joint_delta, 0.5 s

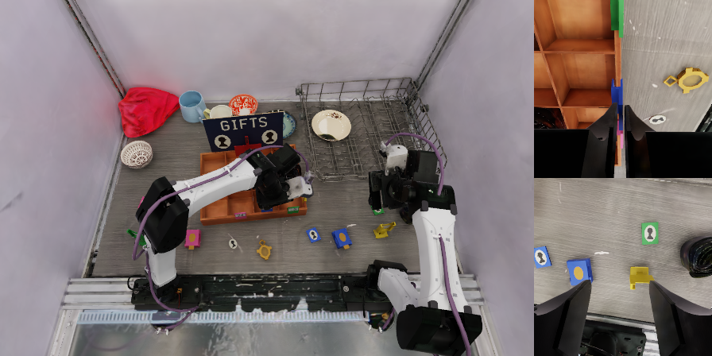R joints -10 54 56 -59 -11 -16, 214 -315 192, 56 10 -82, 18 -98 0, 58. L joints -53 109 89 -57 8 32, 231 4 110, 3 -24 -97, -99 -11 0, 3. Camera -167 -5 978, 50 1 -87, -1 -100 -2

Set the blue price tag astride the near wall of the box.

R500500500500500500501 L504505491509501504497
